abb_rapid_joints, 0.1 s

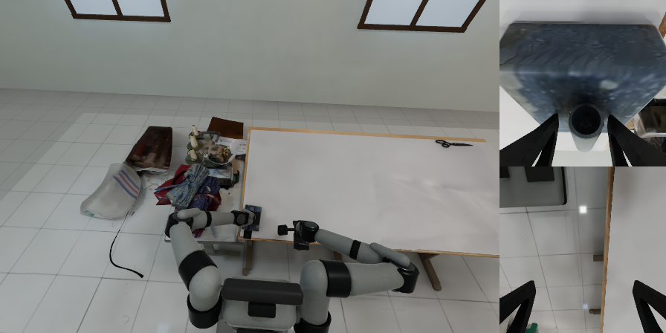R joints -54 73 -74 -141 -7 59 -58, 299 -207 246, -1 -2 -100, 100 -8 0, 89. L joints -66 31 -94 -94 -69 -5 -44, 459 25 162, 51 -7 -86, 14 99 0, 45. Camera -91 33 1250, 65 1 -76, 2 -100 1
T_ROB_R: MoveAbsJ [-54.3,73.4,-74.4,-140.5,-6.5,59.0,-57.8], vmax, fine, tool0;
T_ROB_R: g_MoveTo 89.2;
T_ROB_L: MoveAbsJ [-65.8,31.2,-93.7,-93.6,-69.0,-5.2,-44.4], vmax, fine, tool0;
T_ROB_L: g_MoveTo 44.7;

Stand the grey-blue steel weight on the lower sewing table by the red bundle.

T_ROB_L: MoveAbsJ [-65.6,31.4,-93.4,-93.2,-69.4,-5.0,-43.7], vmax, fine, tool0;
T_ROB_L: g_MoveTo 0.0;
